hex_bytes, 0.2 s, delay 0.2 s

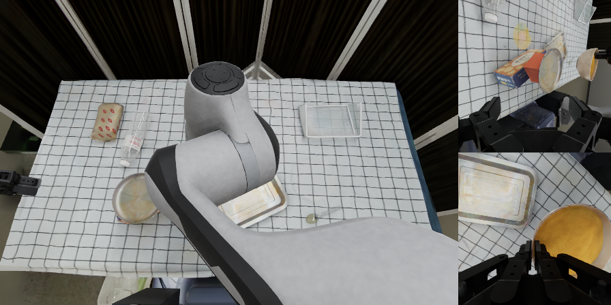R -55 580 182, -13 99 -7, -79 -15 -59, 4. L -451 572 138, 77 63 -1, 63 -77 2, 85. Camera 833, 1 93 37, 100 -1 0

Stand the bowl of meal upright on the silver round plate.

75A92482F8037F47FDFEE80180080580080080000B
